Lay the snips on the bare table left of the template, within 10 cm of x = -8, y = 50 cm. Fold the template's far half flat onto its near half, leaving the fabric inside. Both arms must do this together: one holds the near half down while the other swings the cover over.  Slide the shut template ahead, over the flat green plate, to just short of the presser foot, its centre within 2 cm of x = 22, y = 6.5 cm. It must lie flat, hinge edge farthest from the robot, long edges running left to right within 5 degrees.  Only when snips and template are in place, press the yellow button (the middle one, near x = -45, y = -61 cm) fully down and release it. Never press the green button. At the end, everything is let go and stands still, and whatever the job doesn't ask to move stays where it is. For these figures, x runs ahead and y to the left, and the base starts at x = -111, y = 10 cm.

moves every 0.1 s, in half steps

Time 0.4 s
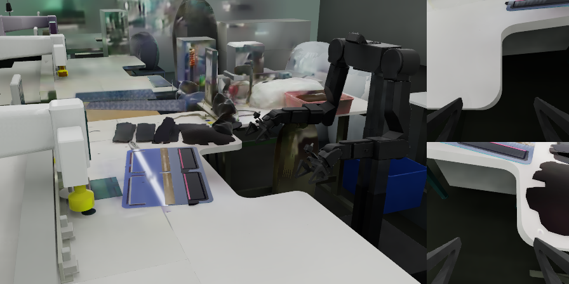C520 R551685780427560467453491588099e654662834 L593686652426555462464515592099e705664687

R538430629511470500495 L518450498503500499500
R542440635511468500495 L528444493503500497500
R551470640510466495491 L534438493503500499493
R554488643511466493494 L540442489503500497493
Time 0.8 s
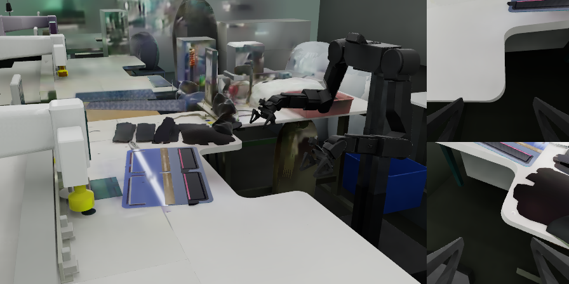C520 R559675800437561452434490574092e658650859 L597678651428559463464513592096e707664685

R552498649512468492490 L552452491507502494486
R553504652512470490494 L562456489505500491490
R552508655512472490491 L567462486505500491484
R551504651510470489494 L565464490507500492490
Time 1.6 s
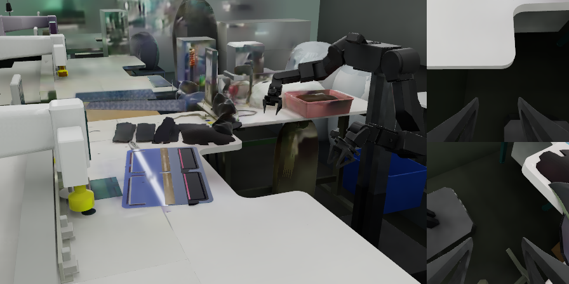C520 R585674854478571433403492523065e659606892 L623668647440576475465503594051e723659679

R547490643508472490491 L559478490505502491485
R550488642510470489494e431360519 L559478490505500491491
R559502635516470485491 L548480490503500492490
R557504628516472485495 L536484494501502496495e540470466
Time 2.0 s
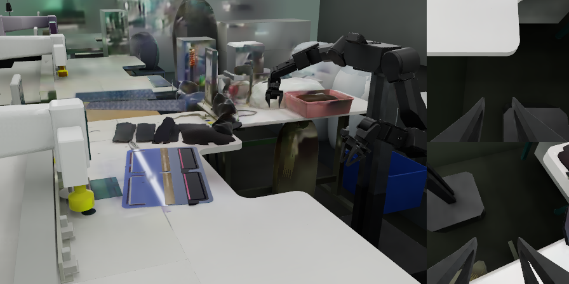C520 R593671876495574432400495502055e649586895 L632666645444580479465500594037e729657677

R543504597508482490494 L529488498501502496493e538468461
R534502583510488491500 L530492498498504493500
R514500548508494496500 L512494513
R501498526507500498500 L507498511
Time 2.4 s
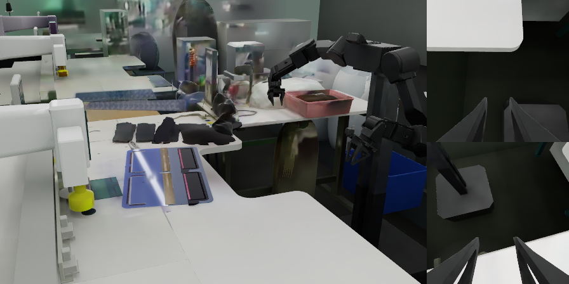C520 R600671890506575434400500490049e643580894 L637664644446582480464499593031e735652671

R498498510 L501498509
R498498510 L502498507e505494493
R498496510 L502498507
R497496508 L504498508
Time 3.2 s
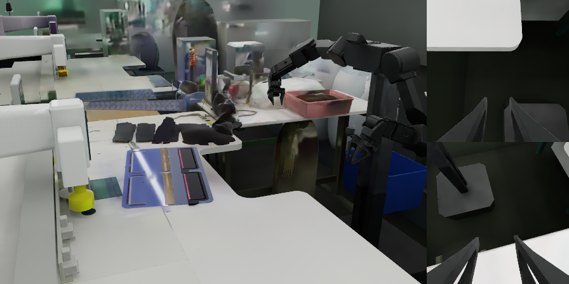C520 R600671891507576436400501490049e642580894 L637663644446582480465499594031e735651671

B505498502
B510497504
B514495506
B518494506
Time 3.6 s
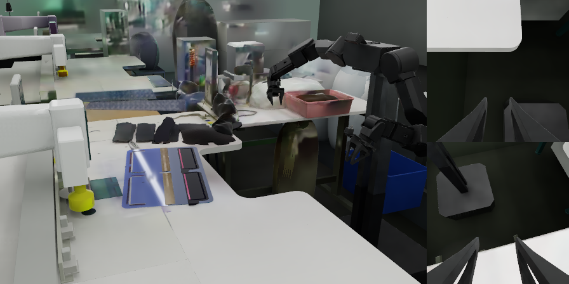C520 R598671890507576436400501490049e640580893 L636664644446582480465500594031e734651671

B519493507
B519493507
B519493507
B519492507
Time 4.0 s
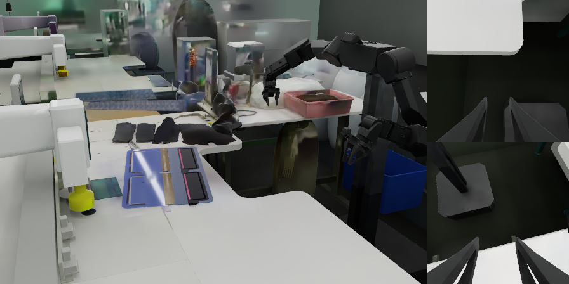C520 R591671889508576436401500489049e634580892 L633664643446582479463500593031e731651671

B519492507
B519492508
B520493507
B520493508
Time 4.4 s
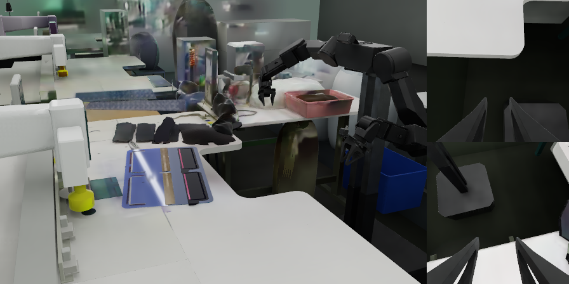C520 R585671887509576436401500487049e627580891 L630664641447582479462500593031e727651671

B520493508
B519493507
B519493507
B519493507
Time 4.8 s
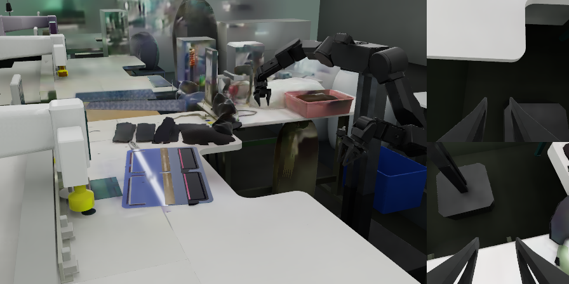C520 R578671884510576436401500486049e620580889 L627664640447582478461500592031e724651671

B519493507
B519492507
B519492507
B519492508
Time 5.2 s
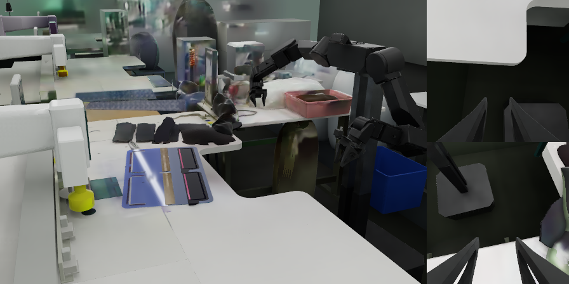C520 R571671882511576436401500484049e614580888 L624664639447582477459500591031e721651671

B519493508
B519493508
B519493507
B520493507
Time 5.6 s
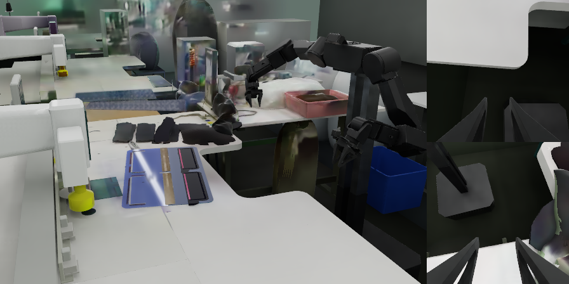C520 R566671880512576437402500483049e608580886 L622664637448582476458500591031e718651671

B520493507
B520492507
B519492507
B519492507
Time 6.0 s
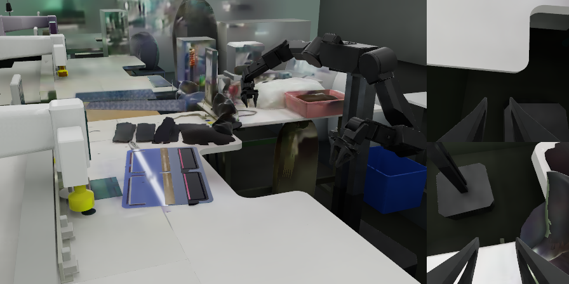C520 R558671878513576437402500481049e600580884 L618664636448582475456500590031e714651671

B519493507
B519493507
B519493508
B519493508
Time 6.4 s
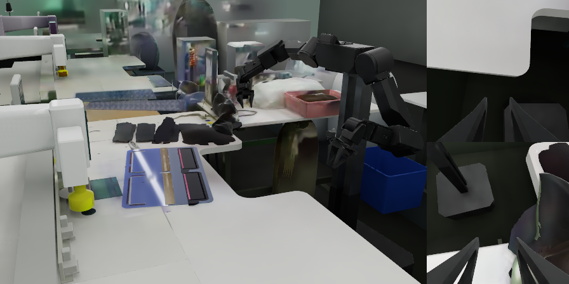C520 R552671875514576437402500479049e593580882 L616664634448582475455500589031e710651671

B519493508
B519493507
B519492507
B519492507
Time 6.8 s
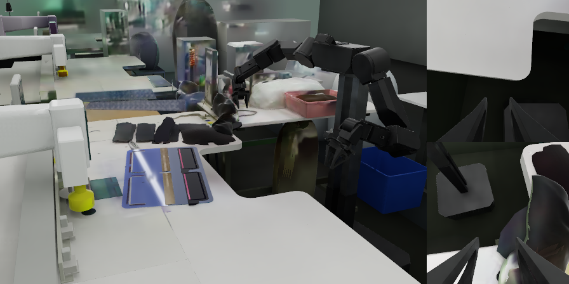C520 R545671872515576437402500478049e587580880 L613664632449582474454500589031e707651671

B519492507
B519492507
B519493507
B519493507
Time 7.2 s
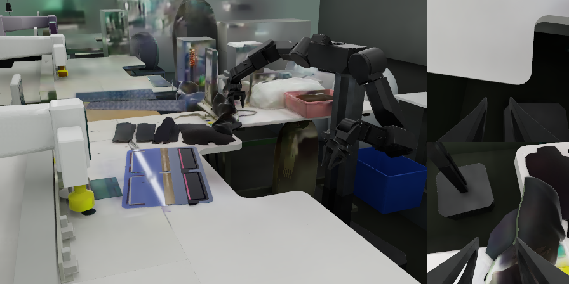C520 R539671870515576437403500477049e581580879 L610664631449582473453500588031e704651671

B519493507
B519493507
B519493507
B520492507
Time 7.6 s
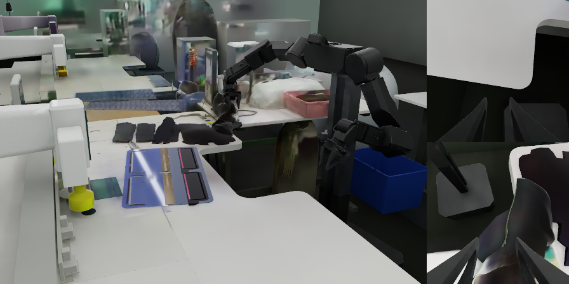C520 R532671867516576438403500475049e574580876 L607664629450582472451500587031e700651671

B520492508
B520492508
B519493507
B519493507
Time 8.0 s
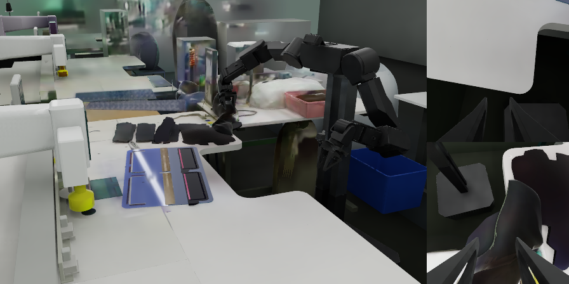C520 R526671864517576438404500473049e567580874 L604664627450582471450500586031e697651670

B519493507
B519493507
B519492507
B519492508
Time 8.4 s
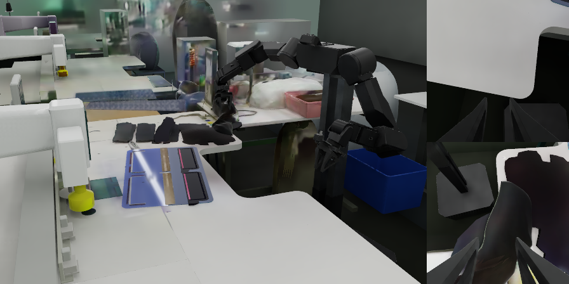C520 R519671861518576438404500472049e561580871 L602664626451582471448500586031e693651670

B519492508
B519493508
B519493507
B519493507
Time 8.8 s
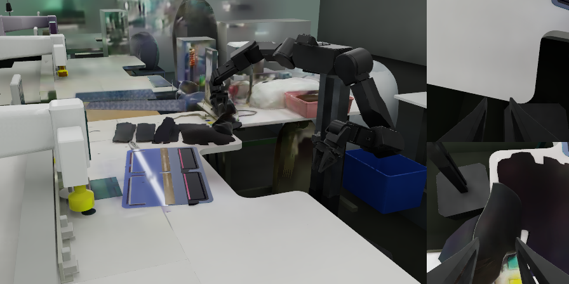C520 R513671858519576438404500470049e554580869 L599664624451582470447500585031e690651670

B519493507
B519492507
B519492507
B519492507
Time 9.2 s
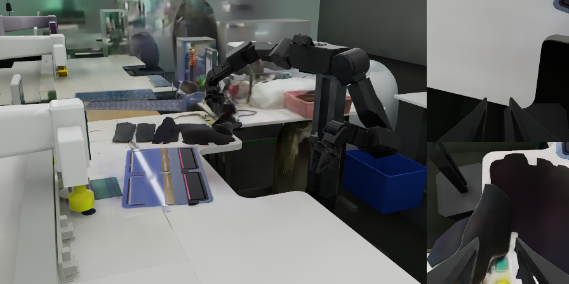C520 R507671855520576439405500469049e548580866 L596664622451582469446500584031e687651669

B519492507
B519493507
B519493508
B519493508
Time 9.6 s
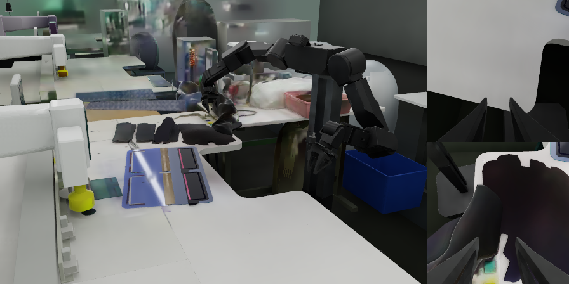C520 R501671851521576439405500468049e541580864 L594664620452582468444500583031e683651669

B519493507
B519492507
B519492507
B519492507
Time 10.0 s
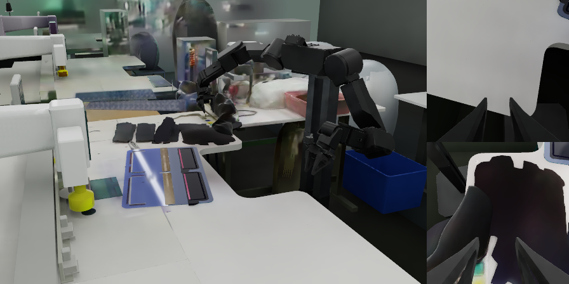C520 R495671848522576439406500466049e535580861 L591664618452582468443500582031e680651668

B519493507
B519493508
B519493508
B519493508
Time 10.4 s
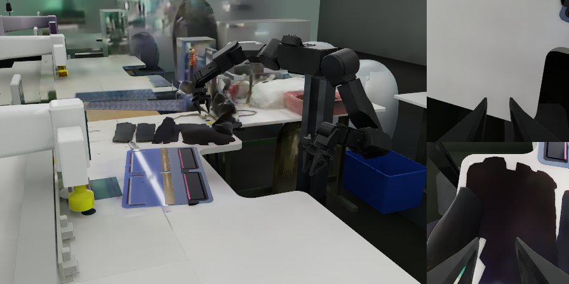C520 R488671844523576440406500465049e529580858 L589664616453582467442500581031e677651667

B519492507
B519492507
B519492507
B519492507
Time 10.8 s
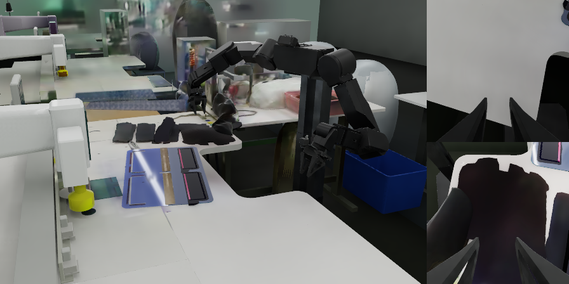C520 R483671841524576440407500463049e523580856 L586664614453582466441500581031e674651667

B519493507
B519493507
B519493507
B519493507
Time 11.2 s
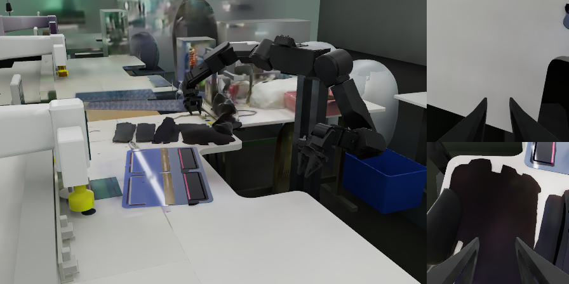C520 R477671837525576440408500462049e516580852 L584664612454582465439500580031e670651666

B519492507
B519492508
B519492508
B519492507
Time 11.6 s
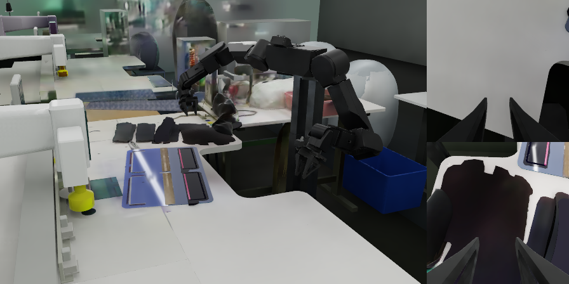C520 R470671833526576441408500460049e510580849 L581664610455582465438500579031e667651665

B519493507
B519493507
B519493507
B519493507
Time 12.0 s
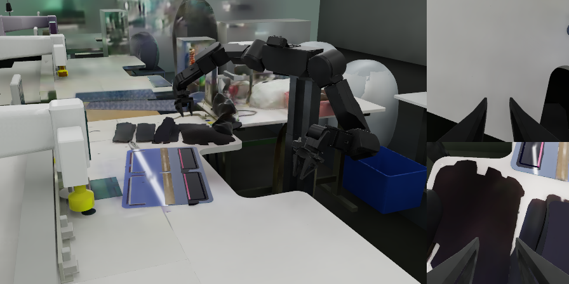C520 R465671830527576441409500459049e504580846 L579664608455582464437500578031e663651664

B519493507
B519493507
B519493507
B519493508
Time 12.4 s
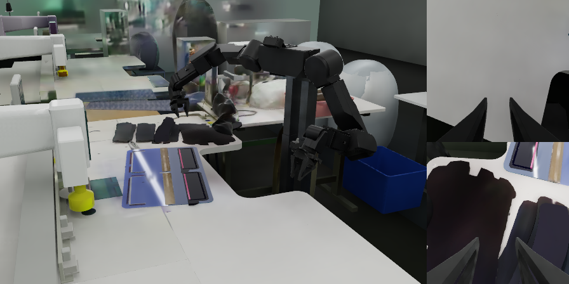C520 R459671826528576442409500458049e498580842 L576664606456582463436500577031e660651664

B519493508
B519493507
B519493507
B519493507
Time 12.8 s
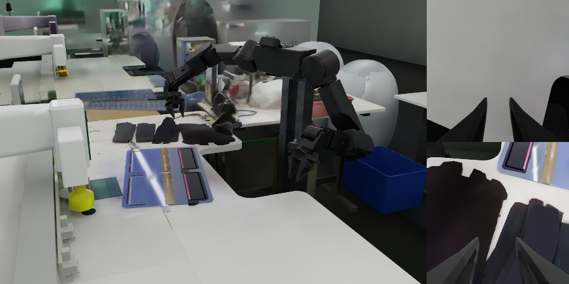C520 R453671822529576442410500456049e492580839 L574664604456582463435500576031e657651663

B519493507
B519493507
B519493507
B519493507
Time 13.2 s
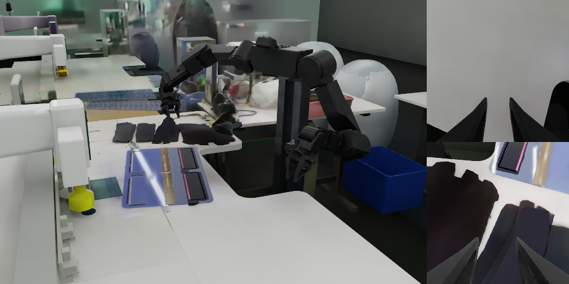C520 R447671818529576443411500455049e486580836 L571664602457582462434500575031e653651662

B519493508
B519494508
B519494508
B519494507
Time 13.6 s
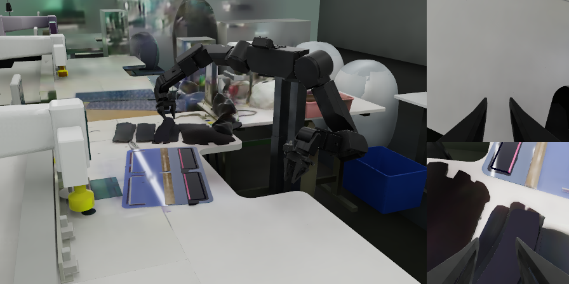C520 R442671814530576443412500453049e480580832 L569664600457582461432500574031e650651661

B519494507
B520494507
B520494507
B520495507
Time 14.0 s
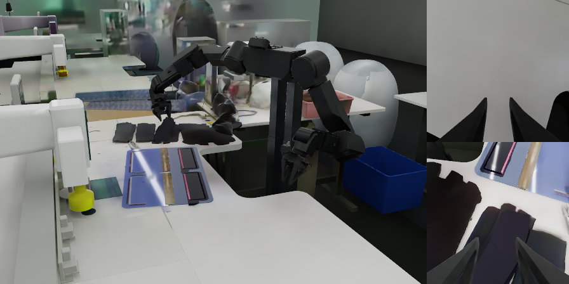C520 R437671810531576443412500452049e475580829 L567664598458582461431500573031e647651661

B520495507
B520495507
B519495507
B519494507
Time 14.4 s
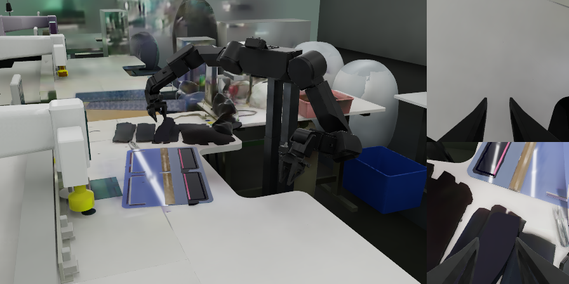C520 R431671805532576444413500451049e468580825 L564664595459582460430500572031e644651659

B519494507
B520494507
B520495508
B520495507
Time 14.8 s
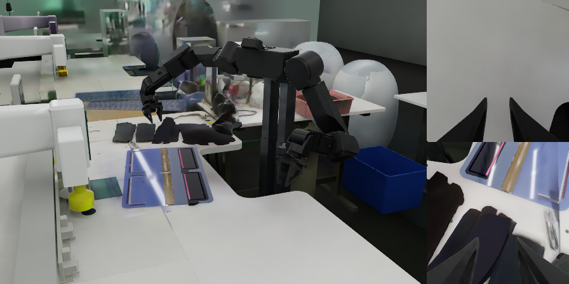C520 R425671801533576444414500449049e462580821 L562664593459582459429500570031e640651658

B520495508
B520495507
B520494507
B520494507
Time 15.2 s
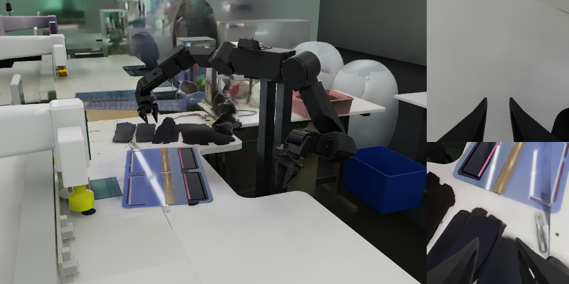C520 R420671796534576445414500448049e457580817 L560664590460582459428500569031e637651657

B520494507
B520495508
B520495508
B519495507
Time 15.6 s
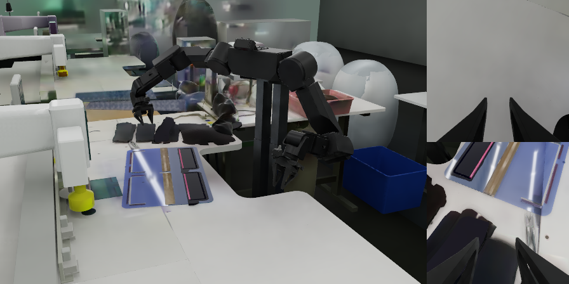C520 R414671792535576446415500447049e451580813 L558664588460582458427500568031e634651656

B519495507
B519494507
B520494507
B520494507
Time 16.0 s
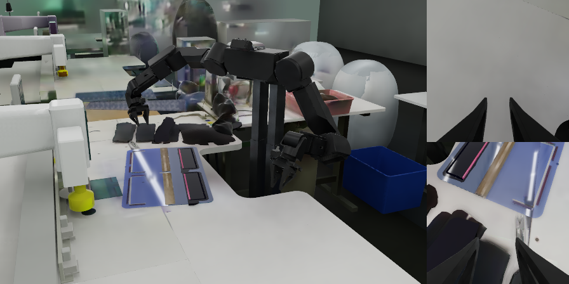C520 R409671787535576446416500446049e446580809 L556664586461582458426500567031e631651654

B520495507
B520495508
B520495508
B520495507
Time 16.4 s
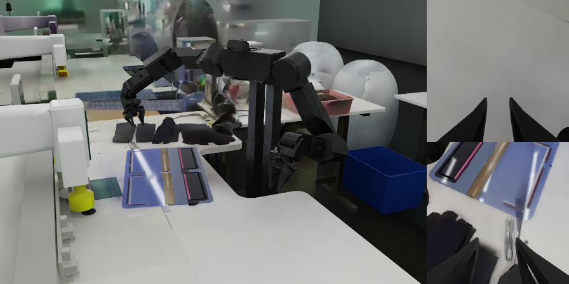C520 R404671782536576447417500444049e440580805 L554664583462582457425500566031e628651653

B520494507
B515496505
B510497503
B506499502
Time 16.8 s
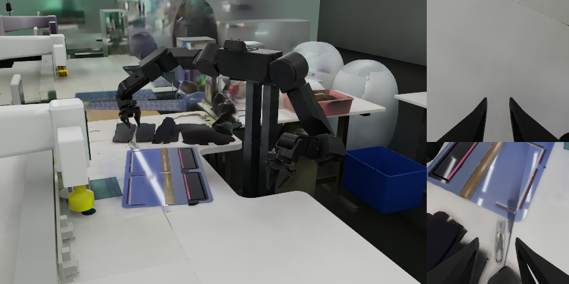C520 R400671779537576447418500443049e436580802 L552664581462582457424500565031e625651652

hold
hold
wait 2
R498518501508502503500
R497536500515504508500
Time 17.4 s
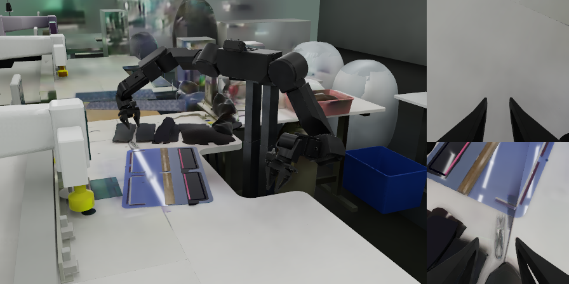C520 R399673780535579450417501444049e436580801 L552664581462582457424500565031e625651652

R497560490522508516500
R504584486530510519500
R520588480519510513500
R517576477511506509500
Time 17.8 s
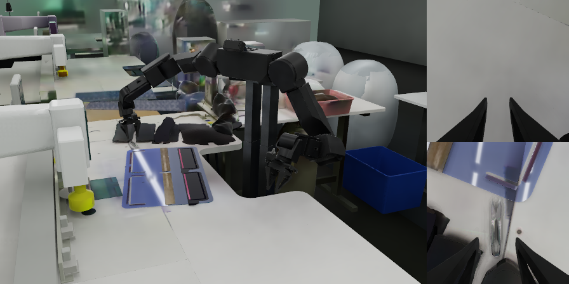C520 R397686780521592467414501449049e439588804 L552664581462582457424500565031e625651652

R510558484507504505500
R508546485
R506536495
R505532503
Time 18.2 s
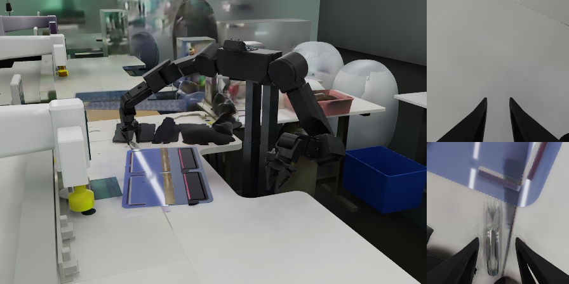C520 R397694778518594470414501450049e440596803 L552664581462582457424500565031e625651652

R505522503
R506514500
R506510500
R506510500
R506510500
R506510500
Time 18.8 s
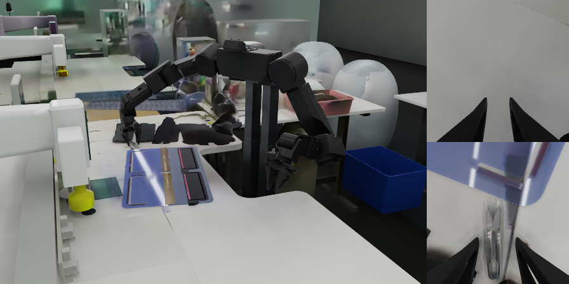C520 R398696778518594470413501450049e440597802 L552664581462582457424500565031e625651652

R504508499
R502504499
R502504499
R502504499
R502504499
R503504500
R503504500
R503504500
R503504500
R503504500
R503504500
R503502500
R503500500
R503500500499500498494
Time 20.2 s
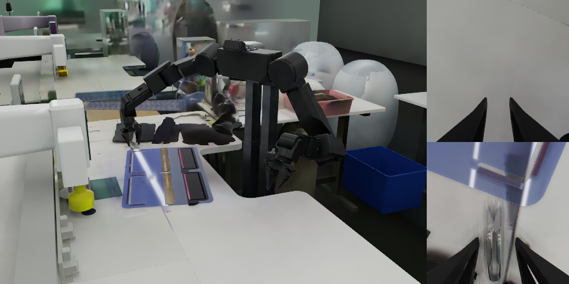C520 R398696778518593470413501450048e440598802 L552664581462582457424500565031e625651652

R504500499499500498494
R503500503500500500488
R501500502500500500488
R504500502500500500488
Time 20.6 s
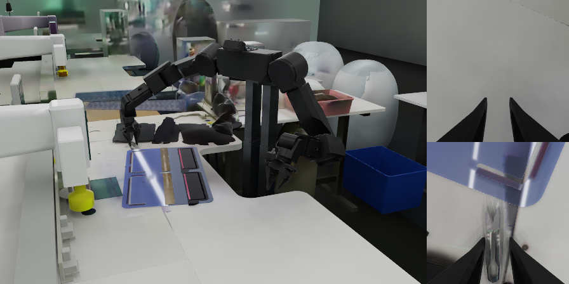C520 R398696778518593469413500450033e440598802 L552664581462582457424500565031e625651652

R503500500500500500488
R504500502502500499488
R503500500500500500488
R500500500500500500489
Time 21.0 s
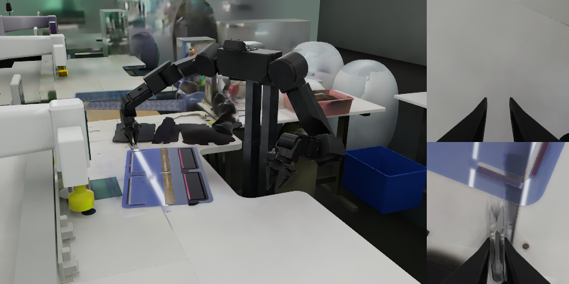C520 R398696778518594469413500451018e440598802 L552664581462582457424500565031e625651652

R503500500499500498490
R500500500500498500490
R498500501500498500504
hold
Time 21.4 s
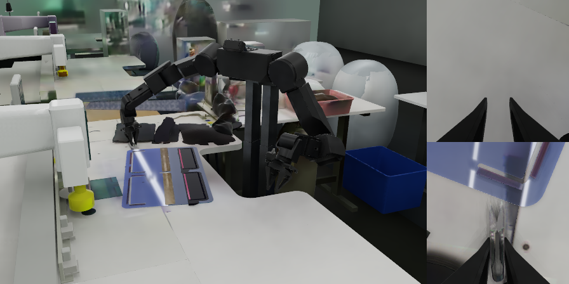C520 R398696778518593469413500451018e440598802 L552664581462582457424500565031e625651652

hold
hold
hold
hold
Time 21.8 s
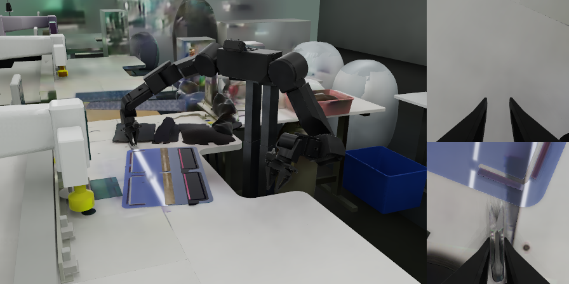C520 R398696778518593468413500450018e440597803 L552664581462582457424500565031e625651652

R500484500
R500468500
R503440482
R489412462
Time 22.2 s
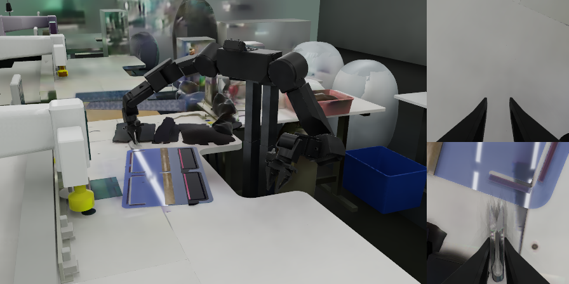C520 R401691778520593470412504452018e441595805 L552664581462582457424500565030e625651652

R485400415498494507500
R496406385497492505500
R514438354490490506500
R512464342488492508500
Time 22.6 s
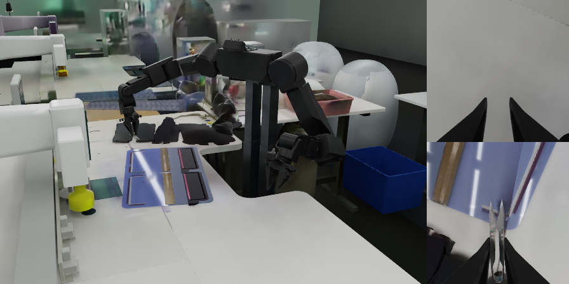C520 R402678760519595476414504450018e442593805 L552664581462582457424500565030e625651652

R522486333484496503500e487568469
R527496342487496500500e466538455
R526498374503492500500
R518486358495494504500
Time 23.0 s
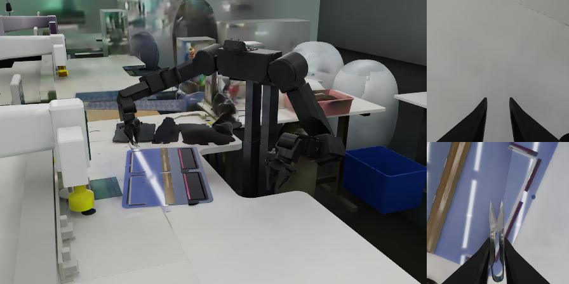C520 R407677731519594472414502449018e437604796 L552664581462582457424500565030e625651652

R522490354495494504500
R542500353493492498500e461540428
R545498353493492498500e468548422
R546492357494494500500
